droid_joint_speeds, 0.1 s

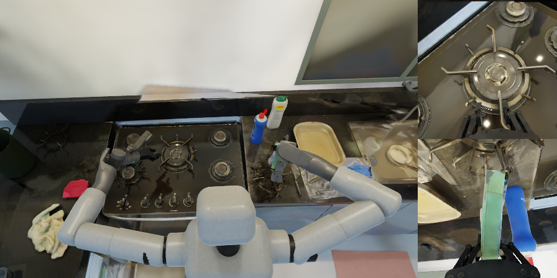R joints -51 115 58 -119 -25 -18 68, 464 -269 206, 56 -12 -82, 22 98 0, 15. L joints -82 78 92 -90 -65 27 -36, 512 328 106, 53 -50 -68, -69 -73 0, 31. Camera -156 37 1229, 55 2 -83, -1 -100 -2

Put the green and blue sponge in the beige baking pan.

[-0.01, -0.21, -0.01, 0.08, -0.01, 0.05, -0.10, 1.00, 0.00, 0.00, 0.00, 0.00, 0.00, 0.00, 0.00, 0.55]
